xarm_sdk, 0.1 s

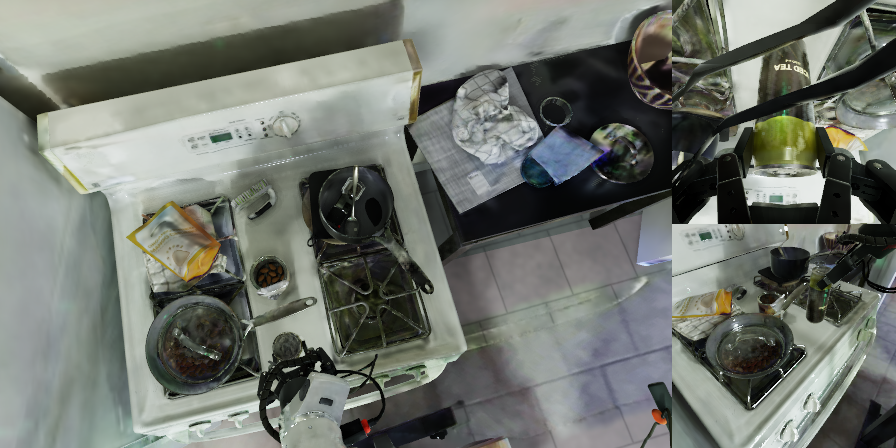R 474 141 180, 61 7 -79, -11 99 0, 55. Camera 458 55 1062, 26 -7 -96, -28 -96 0
arm.set_servo_cartesian([473.5, 140.8, 180.5, -179.9, 37.9, -173.8])
arm.set_gripper_position(535)

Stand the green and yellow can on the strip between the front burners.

arm.set_servo_cartesian([483.0, 137.9, 156.7, -179.9, 38.1, -174.8])
arm.set_gripper_position(143)
